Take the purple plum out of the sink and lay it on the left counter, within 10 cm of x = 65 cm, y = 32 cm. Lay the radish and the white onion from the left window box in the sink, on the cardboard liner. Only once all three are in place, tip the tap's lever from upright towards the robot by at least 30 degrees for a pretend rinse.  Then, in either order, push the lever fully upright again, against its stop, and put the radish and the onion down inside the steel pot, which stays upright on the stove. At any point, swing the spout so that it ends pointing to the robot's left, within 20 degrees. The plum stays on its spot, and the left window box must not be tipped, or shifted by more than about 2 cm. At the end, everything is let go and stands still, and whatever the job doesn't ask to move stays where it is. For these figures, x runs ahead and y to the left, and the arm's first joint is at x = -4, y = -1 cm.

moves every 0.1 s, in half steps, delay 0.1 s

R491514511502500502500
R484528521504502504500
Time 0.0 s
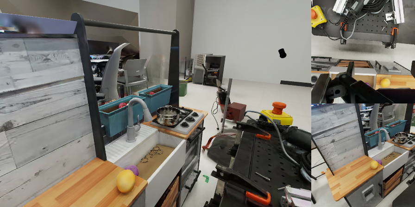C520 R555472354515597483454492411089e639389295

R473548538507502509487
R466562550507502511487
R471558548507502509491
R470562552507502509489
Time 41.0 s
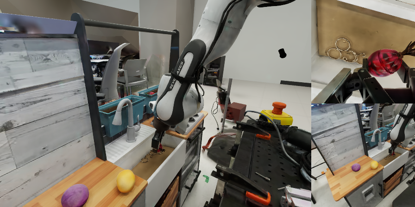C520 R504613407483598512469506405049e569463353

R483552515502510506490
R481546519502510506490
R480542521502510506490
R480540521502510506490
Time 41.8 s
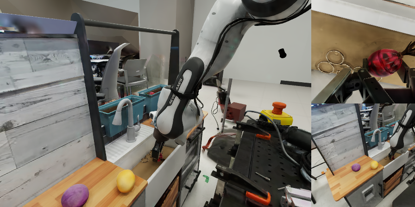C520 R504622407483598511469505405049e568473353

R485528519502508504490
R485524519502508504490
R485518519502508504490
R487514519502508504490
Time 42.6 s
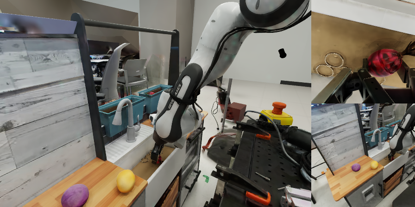C520 R503626408482598512466505406049e569477353

R496504506
hold
hold
hold
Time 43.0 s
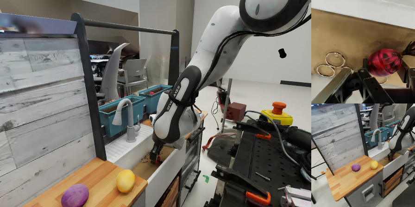C520 R502627409481597513464505407049e569479352

hold
R502498502
R502498500
R502498500
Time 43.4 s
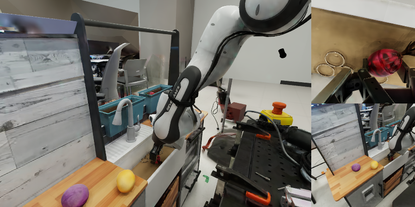C520 R502627409481597513465506407049e568479352

hold
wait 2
R502498498500500500514
R502498498500500500513
R502498498498500500513
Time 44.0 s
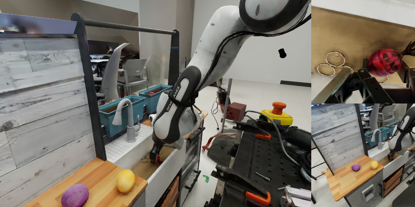C520 R502627409481597513465506407055e568479352

R502498498498500498507
hold
R502498498
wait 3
R502498498
hold
R502482498
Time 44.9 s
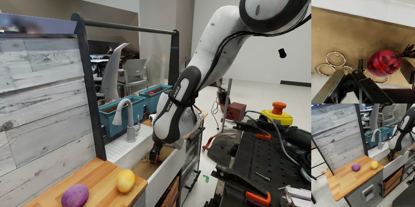C520 R502627409481597513464506407062e568479352

R500466498
R502436498
R504412496500500500500
R508384499500504502500
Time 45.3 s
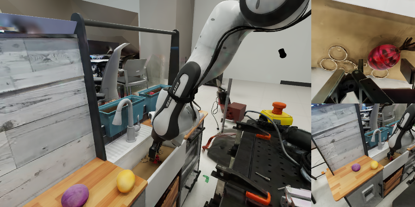C520 R501621410481597513464506407062e568473352

R512362499500508506500
R514350499501512508500
R516342499501512508500
R511344509501514510500
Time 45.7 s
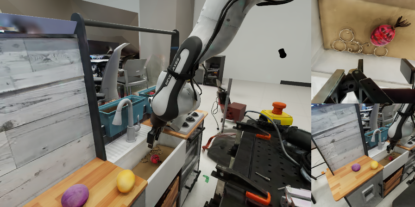C520 R500604412479597515460505408062e569459352

R505348518503514510500
R494362532503514510500
R485374541501512510500
R481400541499510508500
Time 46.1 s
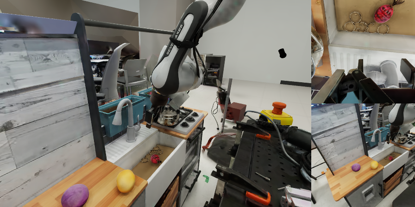C520 R498582417476595518453505412062e572443350

R477422540500508506500
R479446535500506504500
R480464533500504504500
R473468538500504504500
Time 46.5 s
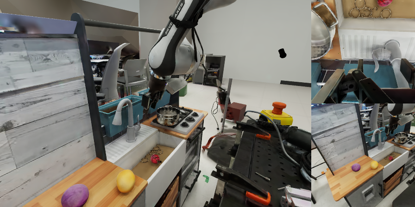C520 R495569422474594520449504414062e574436348

R467466544500504506500
R450456561501506508500
R435448574501508508500
R424452579501510508500
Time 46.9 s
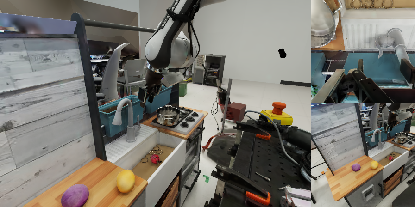C520 R490561428472594521446503416062e574436349

R418464580503510508500
R420482575503508508500
R436502558504504506500
R442512550504504504500
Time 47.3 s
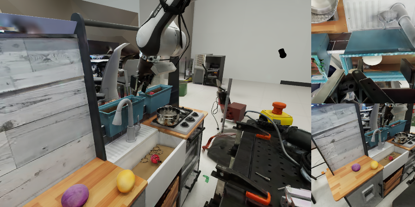C520 R481553437470593522442501419062e573440349

R446516548504504504500
R449514546504504504500
R453512543504502504500
R461512541
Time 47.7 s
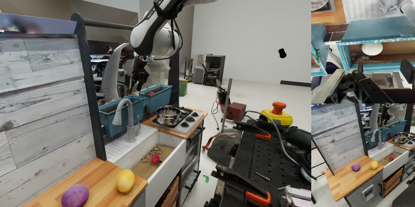C520 R475553440469592523440500420062e571446350

R472512534
R476512532504502502500
R478514530
R476514530
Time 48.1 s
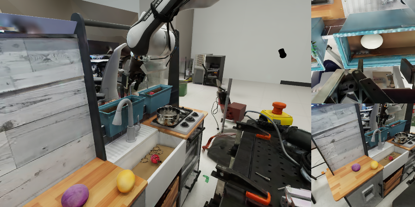C520 R472553442469592524439500421062e570451351

R476514530504502502500
R478514530
R484514527
R488514525
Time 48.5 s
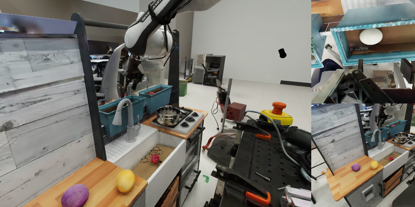C520 R469553444469592524439499421062e569454351

R492514522
R494514522
R497514520
R499514520
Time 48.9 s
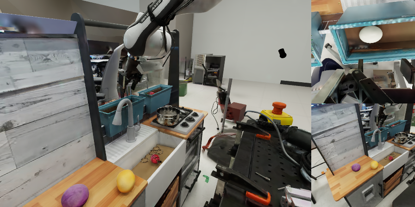C520 R469553444468592524438500421062e569456351

R499510518
R497504514
R497498510
R497496508
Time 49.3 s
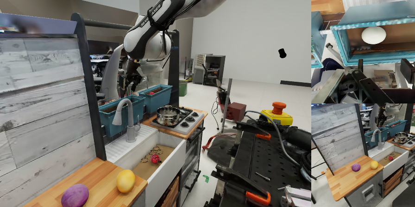C520 R468555446468591525438501421062e568458352

R502496504
R504498502
hold
hold
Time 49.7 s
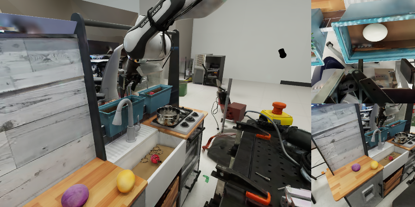C520 R468555447468591526438501421062e568459352

R500500496
R500500496
R500500496
hold
hold
